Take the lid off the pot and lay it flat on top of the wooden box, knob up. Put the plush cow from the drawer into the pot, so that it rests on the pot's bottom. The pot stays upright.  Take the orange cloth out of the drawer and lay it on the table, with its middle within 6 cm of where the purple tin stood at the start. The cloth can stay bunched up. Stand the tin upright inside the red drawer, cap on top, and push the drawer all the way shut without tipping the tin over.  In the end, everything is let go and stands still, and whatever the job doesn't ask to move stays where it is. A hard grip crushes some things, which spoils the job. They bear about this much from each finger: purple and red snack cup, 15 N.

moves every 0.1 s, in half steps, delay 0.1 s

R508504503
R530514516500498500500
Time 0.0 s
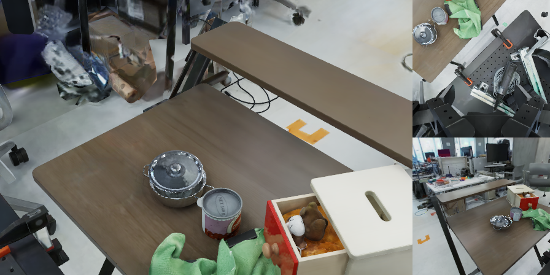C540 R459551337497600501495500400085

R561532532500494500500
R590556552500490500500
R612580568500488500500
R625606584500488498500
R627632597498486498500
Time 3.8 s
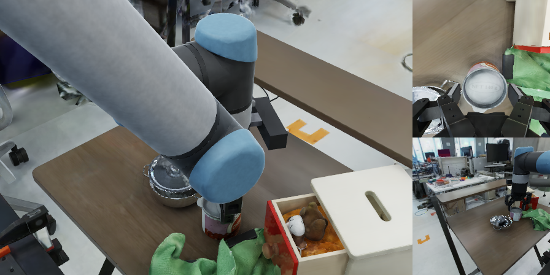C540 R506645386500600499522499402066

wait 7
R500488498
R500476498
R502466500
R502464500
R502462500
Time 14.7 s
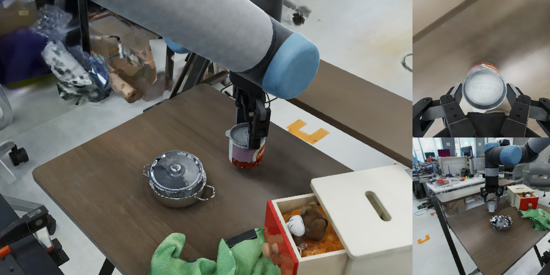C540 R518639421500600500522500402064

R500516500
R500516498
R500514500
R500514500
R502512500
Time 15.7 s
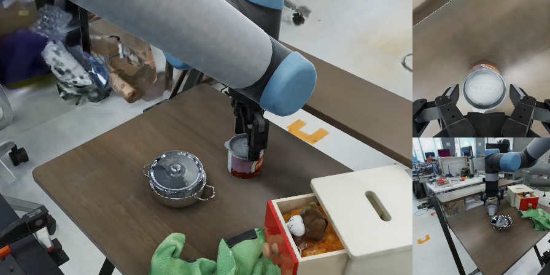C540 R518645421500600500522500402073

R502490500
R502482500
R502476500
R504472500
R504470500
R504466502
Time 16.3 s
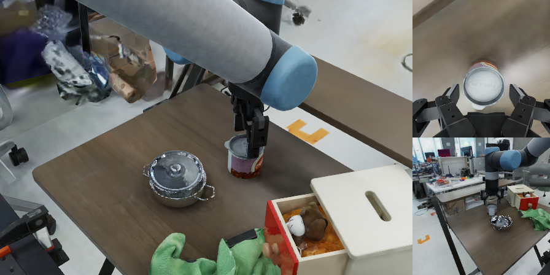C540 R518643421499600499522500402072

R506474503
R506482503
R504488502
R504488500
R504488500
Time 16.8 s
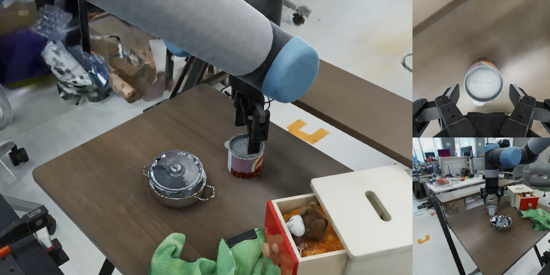C540 R518640421499600500522500402072

R502492500
R502496500
hold
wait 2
R482500496
R435500486
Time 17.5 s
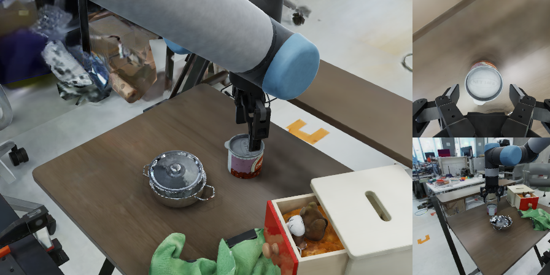C540 R518639421500600500522500402072

R379502469
R340502456
R343502450
R384502461
R442502479
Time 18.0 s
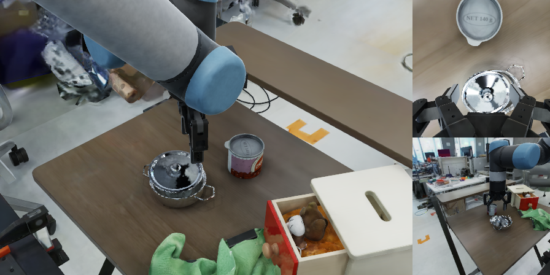C540 R491639413500600500522500402072

R482502496
hold
hold
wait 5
R498510498500500500466
R497518494500500500466
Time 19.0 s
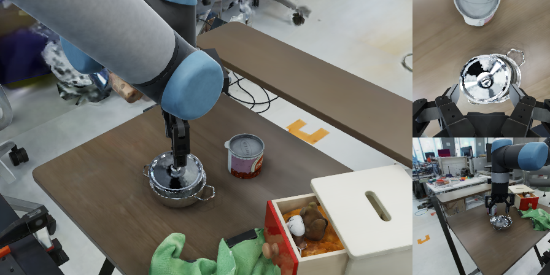C540 R487639411500600500522500402071

R495526493500500500469
R497530494500500500483
R499530496
R499528496
R498524498
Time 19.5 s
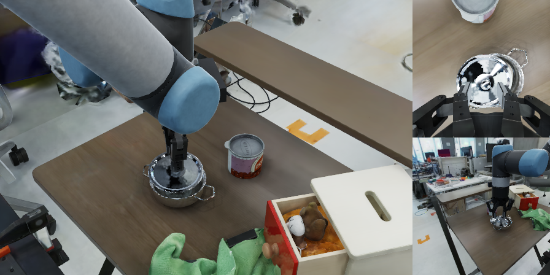C540 R486644411501600501522500402038

R499520496
R500514498498500502461
R500510498498500502461
R500508498498500500464
R500506498500500500478
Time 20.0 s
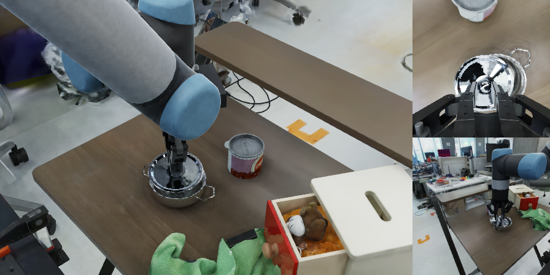C540 R486646411500600500522500402019

R498506498500500500484
R499506496500500502484
R499496496500500502484
R499486496
R498476498
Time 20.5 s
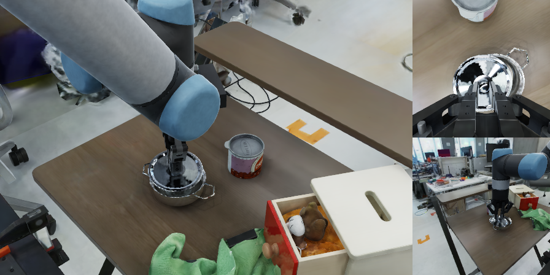C540 R486646411500600500522500402016

R500472498
R502470498
R504470499
R504470500
R504468500
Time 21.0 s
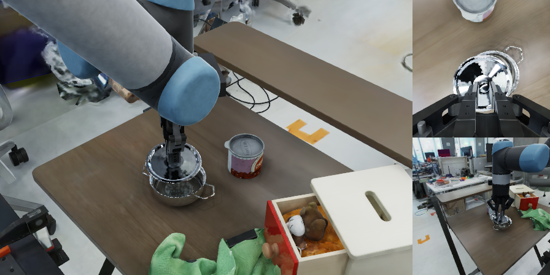C540 R485640410499600500522500402016

R504466500
R504466500
R506466501
R506468503
R506466503
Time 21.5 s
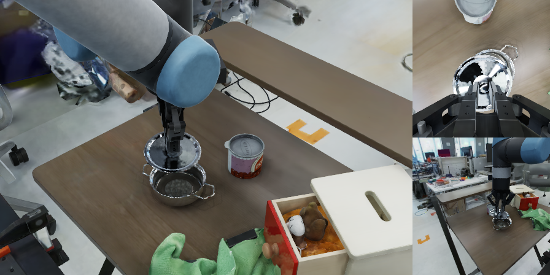C540 R485634410499600500522500402016

R504466500
R504476500
R504488500
R504496500
R504496500
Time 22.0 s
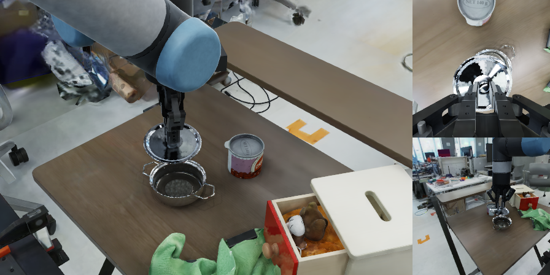C540 R486629410499600500522500402016

R504496500
R504498500
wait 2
R525496497
R587490485
R670480461
R741474427
R776470389
R684484416
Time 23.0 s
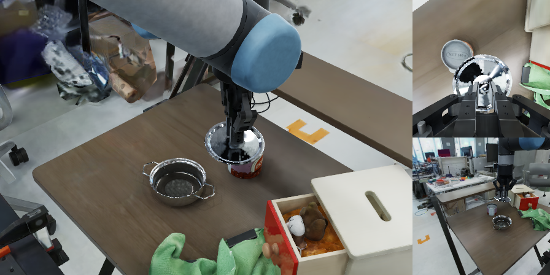C540 R518624402500600500522500402016

R674484399
R670482380
R700476350
R625490391
R555502448
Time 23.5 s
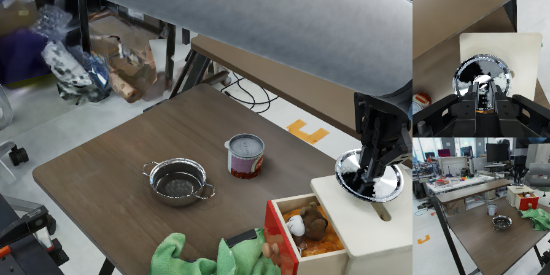C540 R563617373500600501522500402016

R512510485
R498510500
R496510500
R496510500
R498508500
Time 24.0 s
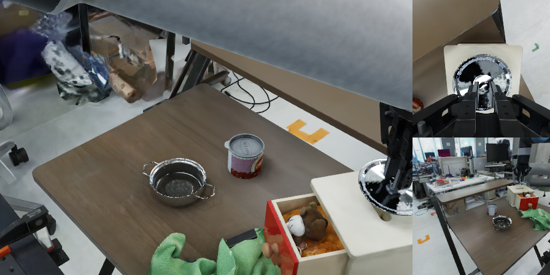C540 R565617372500600500522500402016

R498506500
hold
hold
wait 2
R498512502
R498522502
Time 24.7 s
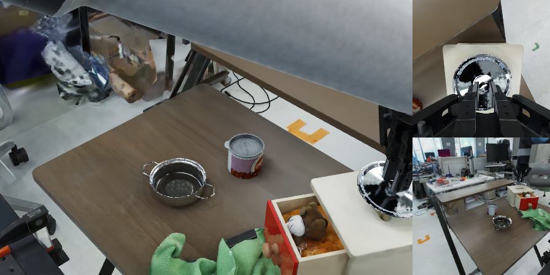C540 R564618372500600500522500402016

R498520502
R498518502
R498520502
R498522502
R498522502
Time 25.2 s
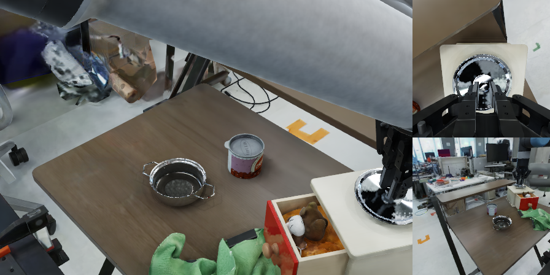C540 R564623372500600500522500402016

R498520502
R498516502
R498510502
R496512501
R496512501498500500540
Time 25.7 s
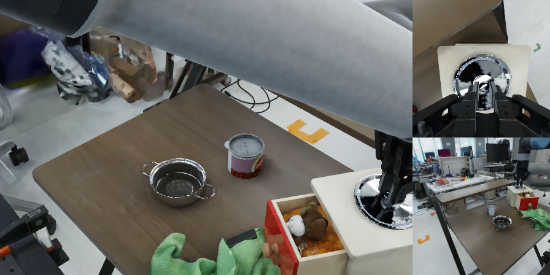C540 R565625372500600500522500402016

R494512501498500502540
R494512499500500502540
R494510499500500502533
R498498500500500500522
R500486500500500500511
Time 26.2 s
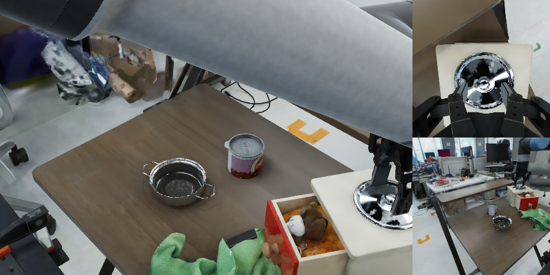C540 R564626372500600500522500402059

R500478500
R502472502
R504466500
R504464500
R504470500
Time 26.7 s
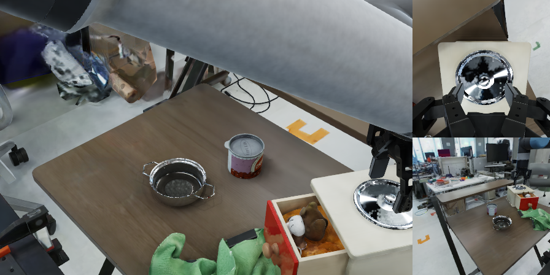C540 R563623372499600499522500402059

R504480500
R506484501
R506484501
R506484501
R504486500
R504490500
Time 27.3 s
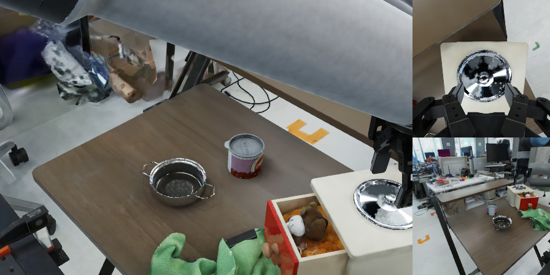C540 R564621372499600500522500402059

R502494500
hold
hold
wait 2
R486500496
R449504490
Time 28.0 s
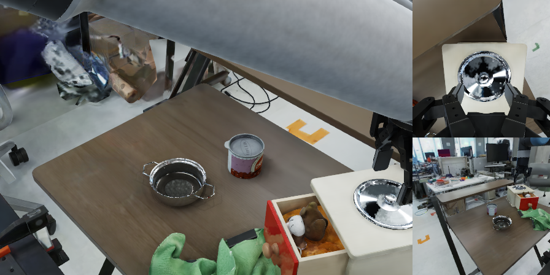C540 R564620372500600500522500402059

R402508478
R369512471
R369512471
R402510480
R451504492
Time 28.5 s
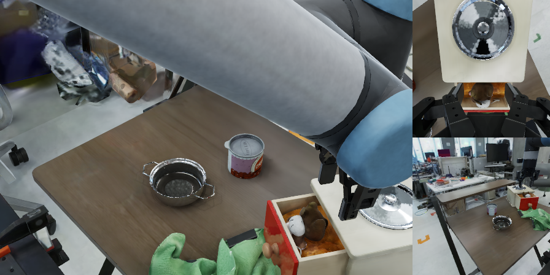C540 R542622367500600500522500402059

R486502500
R498502504
R498502504
R498502504
R498502504
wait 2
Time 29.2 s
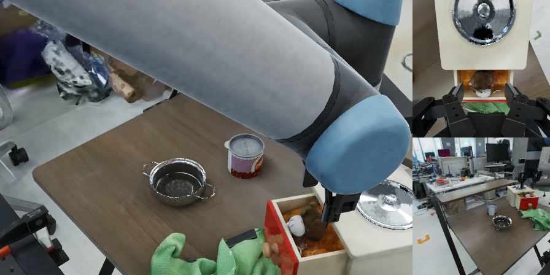C540 R538622366500600500522500402059

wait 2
R496512501
R491522505
R491532505
R494534503
R496538500
R496538498
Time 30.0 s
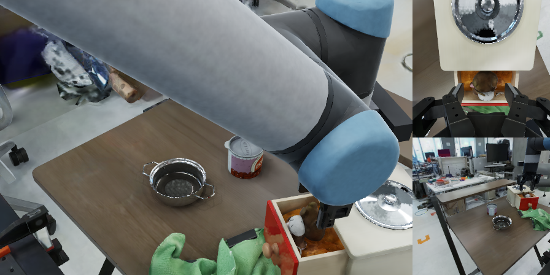C540 R537627367501600500522500402059

R496534498
R496530498
R498524498
R498522498
R498514498500500502474
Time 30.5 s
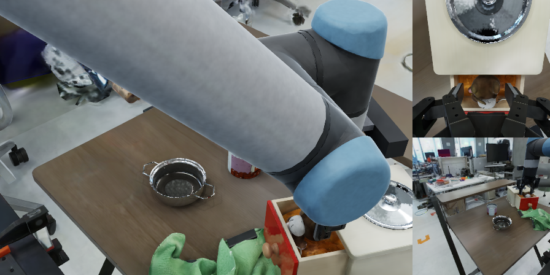C540 R537632367501600500522500402059

R498510498500500502474
R498506498500500502477
R498506498500500500491
R498504498
hold
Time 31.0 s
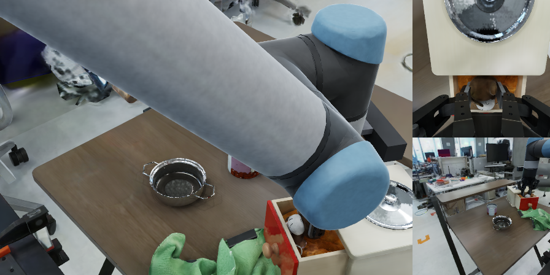C540 R537633367500600500522500402034

R500490498
R500478498
R500468500
R502462500
R504460500
